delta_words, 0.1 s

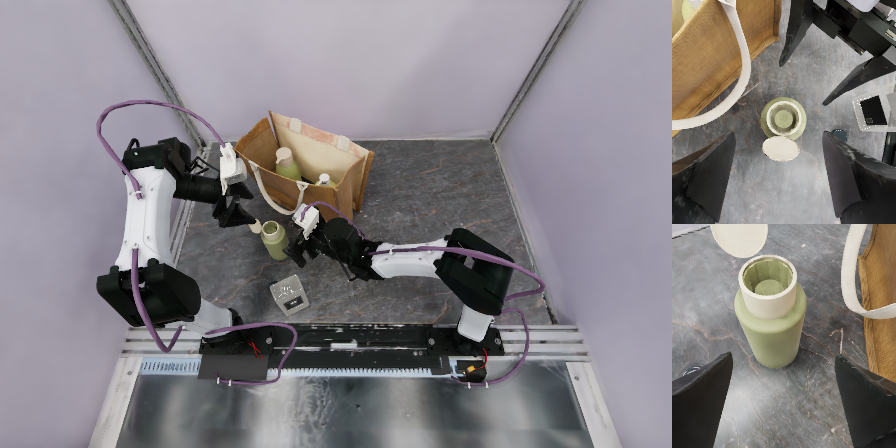R -130 729 368, -86 24 45, 47 1 88, 82. L -224 601 391, 80 57 17, 22 -1 -98, 72. Camera 864, -2 87 49, 100 2 0

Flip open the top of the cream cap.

R right 2 down 12 near 3 tipnear 1 tipright 2 open 1 L left 1 down 2 away 1 tipaway 0 open 1
